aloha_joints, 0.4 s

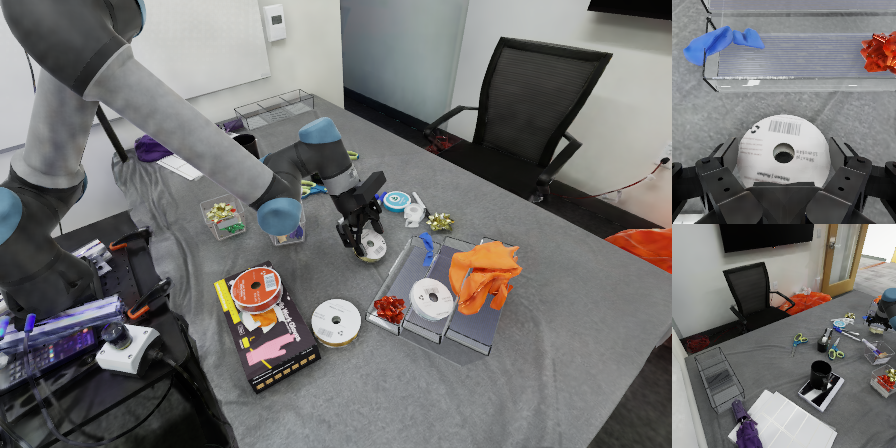R joints -211 -49 101 -164 -105 33, 634 -303 52, 17 -40 -90, -92 -39 0, 78. Camera 266 -729 617, 40 63 -67, 81 -58 -5
[-3.689, -0.860, 1.770, -2.859, -1.827, 0.572, 0.92]

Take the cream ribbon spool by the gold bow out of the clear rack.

[-3.677, -0.834, 1.794, -2.905, -1.832, 0.583, 0.45]
